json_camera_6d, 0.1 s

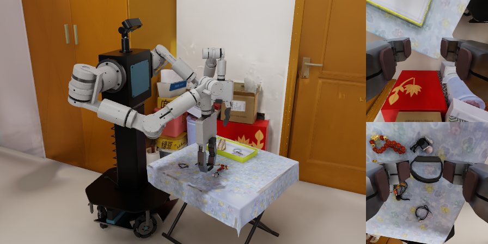R 128 233 1773, 5 94 35, -54 32 -78, 59. L 231 8 2198, 0 94 34, -93 -13 34, 71. Camera 873, 0 -94 -34
{"right": {"position": [0.128, 0.233, 1.773], "rotation": [0.842, 0.147, -0.519, -0.537, 0.316, -0.782], "gripper": 0.059}, "left": {"position": [0.231, 0.008, 2.198], "rotation": [-0.362, 0.317, -0.876, -0.932, -0.125, 0.340], "gripper": 0.071}}

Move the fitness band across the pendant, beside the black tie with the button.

{"right": {"position": [0.129, 0.229, 1.773], "rotation": [0.843, 0.141, -0.519, -0.535, 0.326, -0.780], "gripper": 0.058}, "left": {"position": [0.232, 0.008, 2.195], "rotation": [-0.364, 0.315, -0.876, -0.931, -0.123, 0.342], "gripper": 0.071}}
